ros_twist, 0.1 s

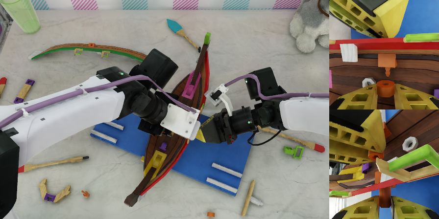R 283 -64 67, -10 89 -44, 64 -28 -71, 11. L 303 -1 81, 10 -43 -90, -88 38 -28, 16. Camera 12 2 714, 46 3 -89, 1 -100 -2

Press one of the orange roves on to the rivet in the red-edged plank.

right_twist: {linear: {x: 0.000, y: 0.000, z: 0.000}, angular: {x: 0.00, y: 0.00, z: 0.00}}
right_gripper: {position: 0.000}
left_twist: {linear: {x: -0.005, y: -0.002, z: 0.005}, angular: {x: 0.00, y: -0.04, z: -0.01}}
left_gripper: {position: 0.000}
